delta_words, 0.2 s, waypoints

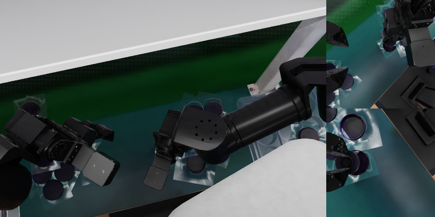R 23 844 133, 0 100 -1, -93 0 37, 24. L -144 679 113, 25 97 6, -50 19 -84, 40. Camera 888, 0 95 30, 100 0 0

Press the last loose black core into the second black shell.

R left 4 down 5 near 10 tipaway 0 close 11 L right 0 close 2
